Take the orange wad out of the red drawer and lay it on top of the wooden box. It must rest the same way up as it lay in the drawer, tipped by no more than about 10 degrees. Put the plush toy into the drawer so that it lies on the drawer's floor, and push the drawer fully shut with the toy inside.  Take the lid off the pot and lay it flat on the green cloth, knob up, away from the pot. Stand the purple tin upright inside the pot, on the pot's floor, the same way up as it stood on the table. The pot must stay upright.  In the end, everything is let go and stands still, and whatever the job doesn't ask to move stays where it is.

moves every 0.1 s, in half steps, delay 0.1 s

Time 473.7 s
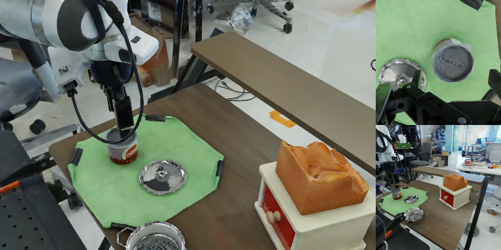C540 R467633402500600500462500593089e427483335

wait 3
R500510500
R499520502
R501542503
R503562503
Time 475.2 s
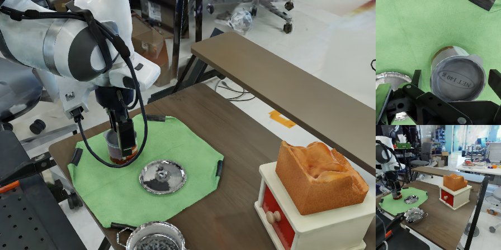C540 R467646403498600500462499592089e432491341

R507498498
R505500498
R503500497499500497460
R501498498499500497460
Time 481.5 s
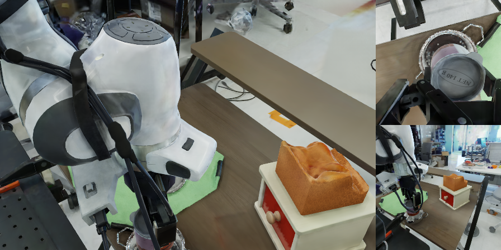C540 R489637342499600501463499593066e435478310

R507544498
R509540499
R513534500
R513534500496496499490
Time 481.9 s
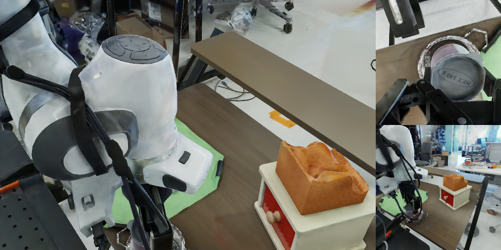C540 R488641342499600502463498593066e438480311

R513534499496496499490
R513532499494496498490
R513528499494496498490
R513524499
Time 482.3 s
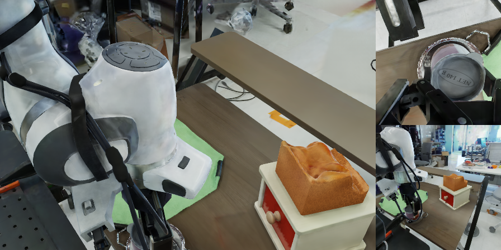C540 R487643341499600502463498593066e439481312

R515520501
R515518501
R513516500
R508512501
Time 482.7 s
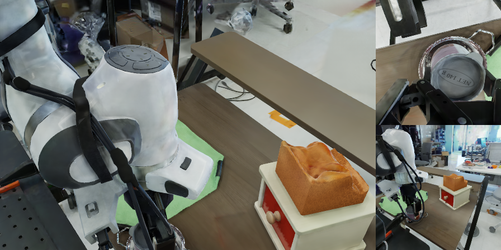C540 R488645341499600500461499592066e440482313

R504508501
hold
hold
R498496499
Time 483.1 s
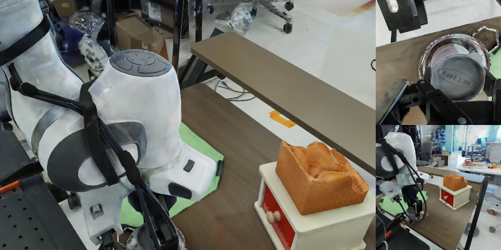C540 R489646341500600499462500592066e441484314

R498496499
R498496499
R498496499
R498496499
R498496499
R498496499
R498496499
R498496499
R498496499
R498496499
R498496499
R498496499
R498496499
R496498499
R496498499
R496498499
R496498499
hold
R498500499502500501518
R498500499502500501518
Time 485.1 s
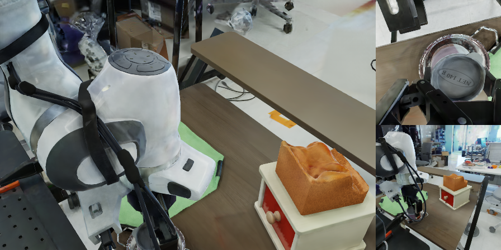C540 R489646341500600499462500592066e441484314

R500500500502500501518
R499500502500500500510
R501502503
hold
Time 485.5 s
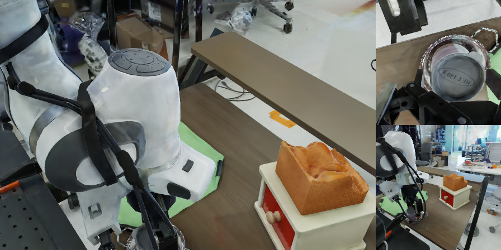C540 R489646341500600500462500593083e441483314

hold
hold
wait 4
R498492499
R497480497
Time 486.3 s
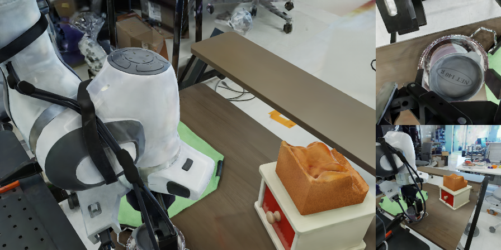C540 R489646342500600500462500592083e441483314

R498450495
R496420494
R492394493
R490378492
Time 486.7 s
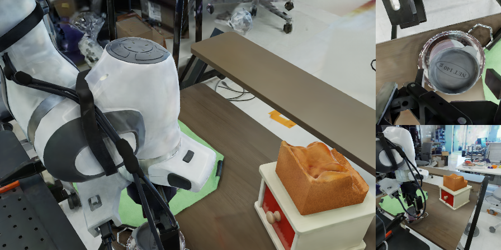C540 R490641342501600500462500592083e438480313

R489386489
R490398488
R490426488
R489450489
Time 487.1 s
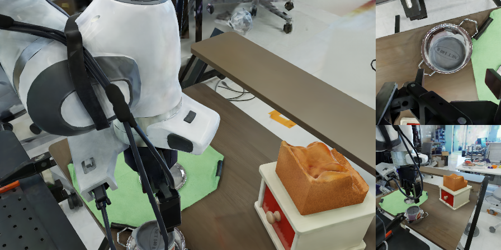C540 R491626343501600500462501593083e427472309

R489472489
R490488492
R492494493
R492496493
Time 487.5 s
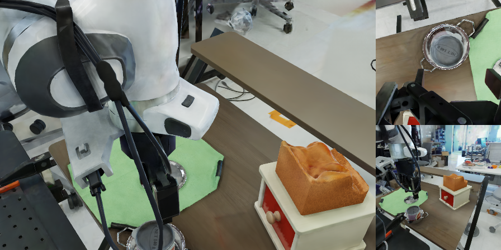C540 R490621342501600499462501592083e423469307

R494496493
R494496493
R496496494
R498496495
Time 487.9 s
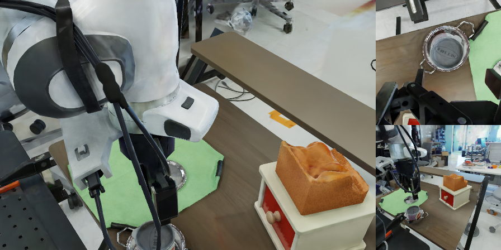C540 R489621342500600499462501592083e422469307

R499496497
hold
hold
hold
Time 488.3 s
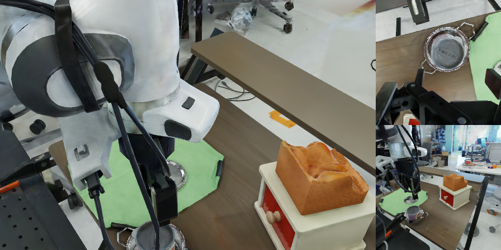C540 R489621341500600500462500592083e422469307

hold
hold
hold
hold
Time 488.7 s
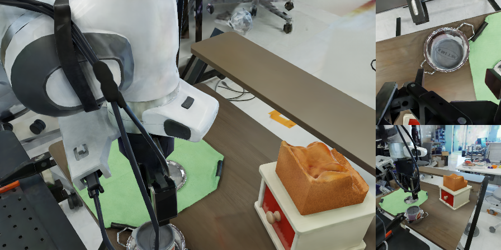C540 R489621341500600500462500592083e422469306

hold
hold
hold
hold
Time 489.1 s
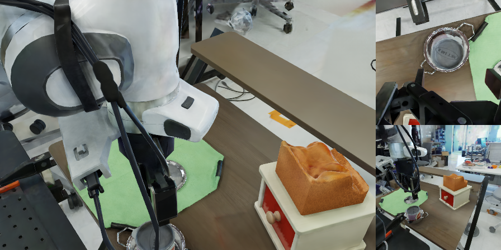C540 R489621341500600500462500592083e422469306

hold
hold
hold
hold
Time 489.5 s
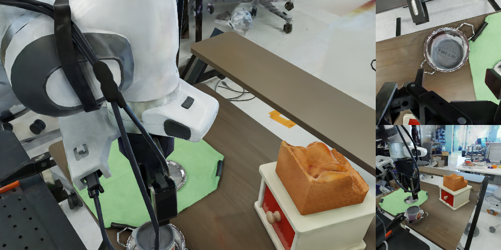C540 R489621341500600500462500592083e422469306

done
